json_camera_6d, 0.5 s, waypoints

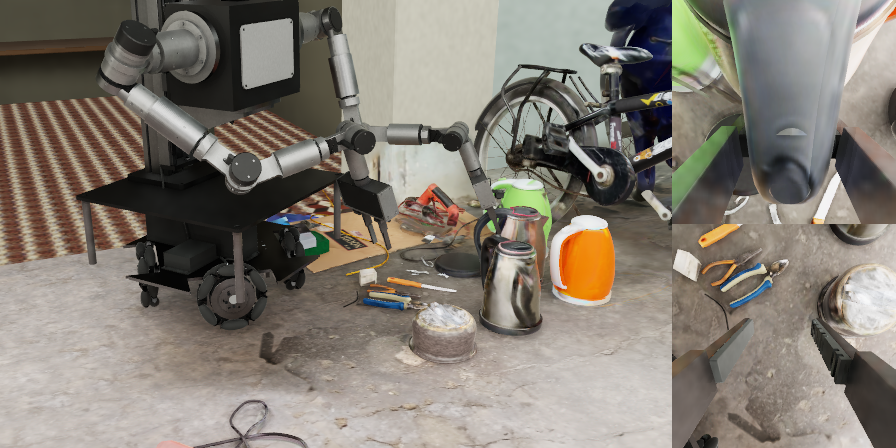R 110 43 1878, 28 82 51, 60 26 -75, 46. L 463 10 2192, 40 87 30, -5 34 -94, 33. Base. Camera 919, 0 -94 -34
{"right": {"position": [0.110, 0.043, 1.878], "rotation": [0.748, -0.515, 0.419, 0.604, 0.264, -0.752], "gripper": 0.046}, "left": {"position": [0.463, 0.010, 2.192], "rotation": [0.915, -0.363, -0.177, -0.045, 0.342, -0.939], "gripper": 0.033}, "base": [0.000, 0.000, 0.000]}

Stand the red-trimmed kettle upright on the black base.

{"right": {"position": [0.110, 0.043, 1.878], "rotation": [0.748, -0.515, 0.420, 0.604, 0.264, -0.752], "gripper": 0.046}, "left": {"position": [0.451, -0.012, 2.185], "rotation": [0.916, -0.364, -0.170, -0.038, 0.343, -0.938], "gripper": 0.000}, "base": [0.000, 0.000, 0.000]}
